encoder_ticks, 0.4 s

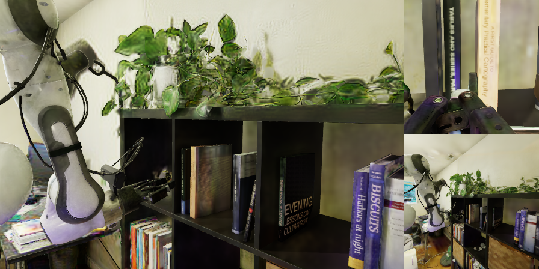R joints 65 25 -23 -144 -126 92 -5, 550 208 137, 96 -15 22, -15 -99 -1, 53. Camera 23 -448 346, 72 69 -7, 70 -72 1
2791,2336,1786,409,612,3098,1996,53

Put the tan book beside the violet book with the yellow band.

2743,2437,1769,517,574,3149,2022,54
